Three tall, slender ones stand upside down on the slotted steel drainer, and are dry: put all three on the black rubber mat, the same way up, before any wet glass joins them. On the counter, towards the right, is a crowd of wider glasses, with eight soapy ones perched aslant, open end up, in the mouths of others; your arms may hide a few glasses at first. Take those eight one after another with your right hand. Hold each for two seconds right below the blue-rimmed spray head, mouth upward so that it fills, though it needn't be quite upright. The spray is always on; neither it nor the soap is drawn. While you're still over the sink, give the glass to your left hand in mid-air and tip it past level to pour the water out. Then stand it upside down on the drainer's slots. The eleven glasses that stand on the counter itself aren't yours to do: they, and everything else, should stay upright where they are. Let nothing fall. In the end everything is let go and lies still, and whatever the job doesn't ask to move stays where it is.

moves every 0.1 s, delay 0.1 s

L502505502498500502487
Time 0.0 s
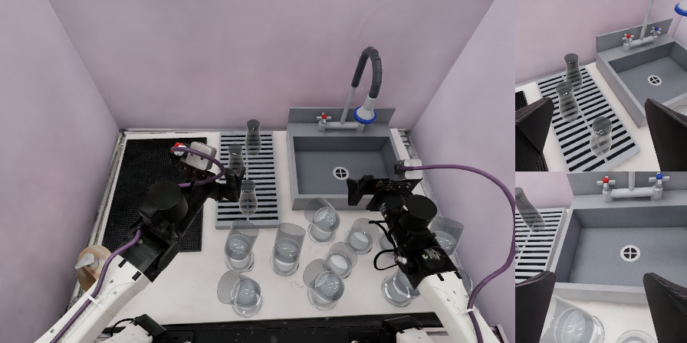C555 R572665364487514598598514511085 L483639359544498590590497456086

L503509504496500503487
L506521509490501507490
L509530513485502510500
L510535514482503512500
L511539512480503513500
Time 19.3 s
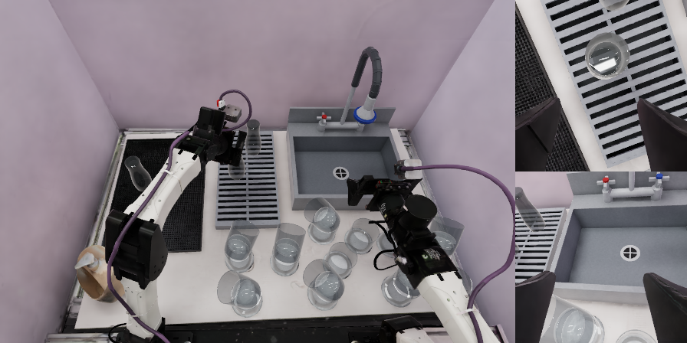C555 R572665364487514598598514511085 L479686400524570567594501466071

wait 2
L501502502
L502505506
L507514515
L511522523
L514527531
L516524534
L513512529503500499500
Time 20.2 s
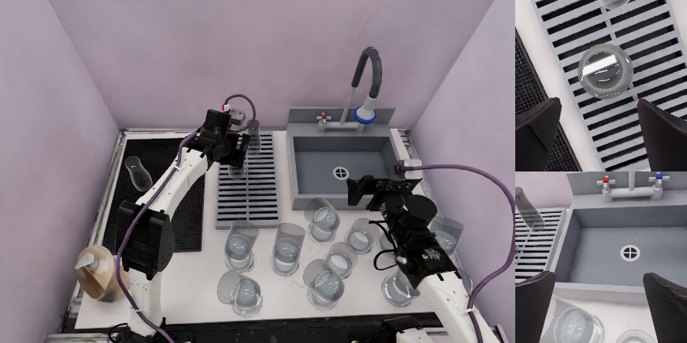C555 R572665364487514598598514511085 L481696405523573565594501466071

L510502524505499499500
L506493516505499498500
L504489512505499498500
L503489510504500498500
L502490508503500499500
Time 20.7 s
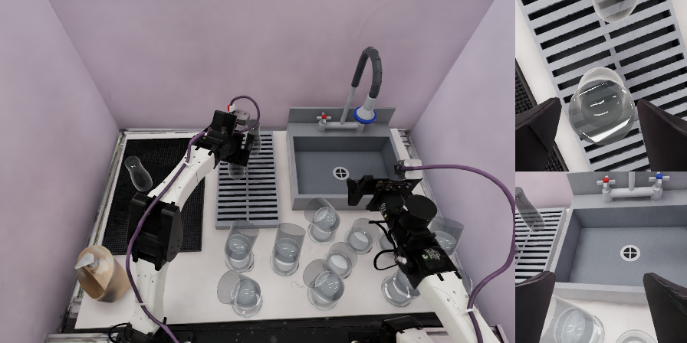C555 R572665364487514598598514511085 L484701410523572565594501466071

L502491508503500499500
L502492507
L501496505502500500460
L500499503501500500460
L500500502500500500460
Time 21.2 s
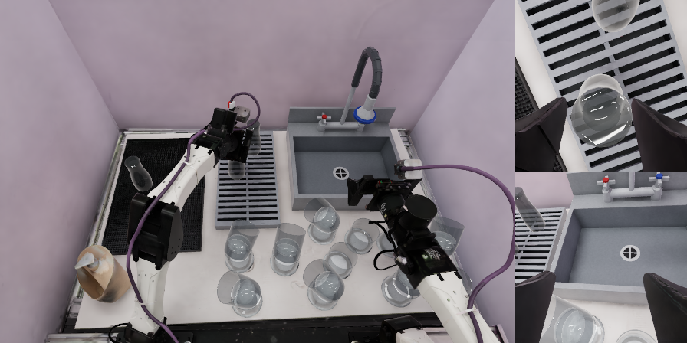C555 R572665364487514598598514511085 L484698412523570567594501467054

L500500501500500500460
L500500501500500500460
L499500499500500500460
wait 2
L500494501501500500490
L501488504502500499490
L499467505503500499490
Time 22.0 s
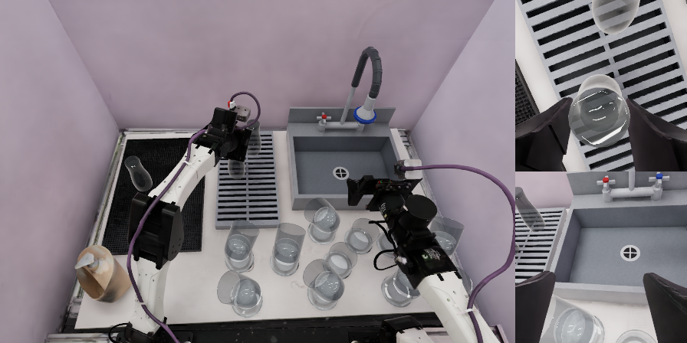C555 R572665364487514598598514511085 L485698412523570567594501467048

L497447505504500499490
L485438503504497498490
L473439498503493499490
L457463495500488499490
L445482495498483500490
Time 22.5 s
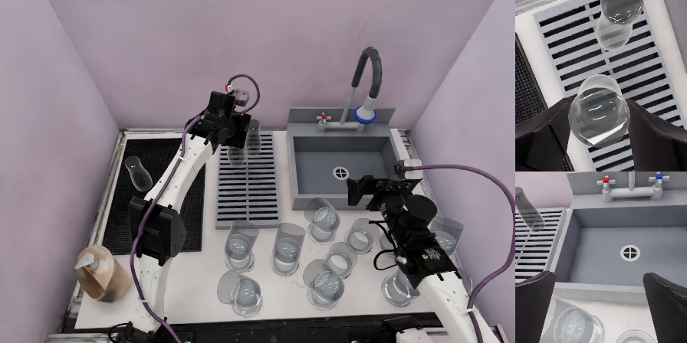C555 R572665364487514598598514511085 L483683415523567571595501468048

L443492496498481500490
L443488493500479499490
L446478492503479498490
L449469492506480498490
L449466493508480498490
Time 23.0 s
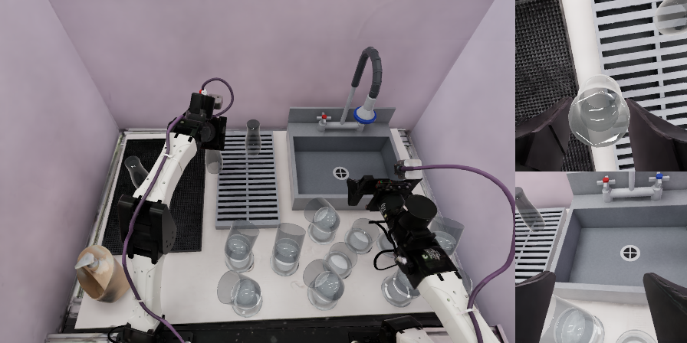C555 R572665364487514598598514511085 L464691414506574567599502489048

L448469492508480498490
L447474490507480498490
L461474493508485499490
L462475493508486499490
L462476492509485499490
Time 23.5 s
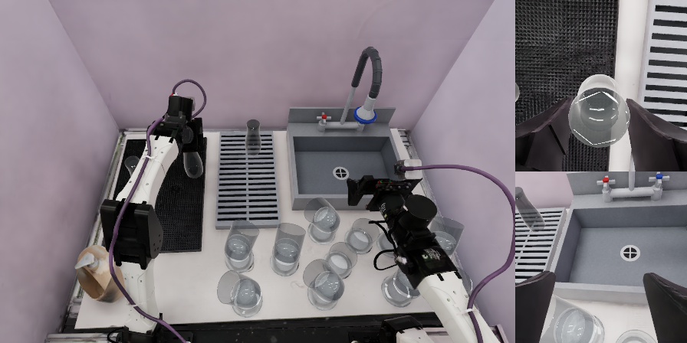C555 R572665364487514598598514511085 L447692411492576565599502510048

L459477490509484499490
L464475492509486500490
L468476496510489500490
L475479498510491500490
L479483497509493500490
